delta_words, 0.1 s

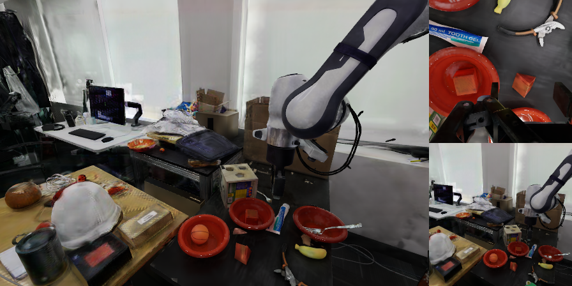R 187 355 467, 1 100 -8, -25 -8 -97, 66. Camera 564, 0 36 93, 100 -1 0

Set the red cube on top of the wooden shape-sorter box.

R left 15 down 24 away 40 tipaway 2 ccw 3 tipleft 1
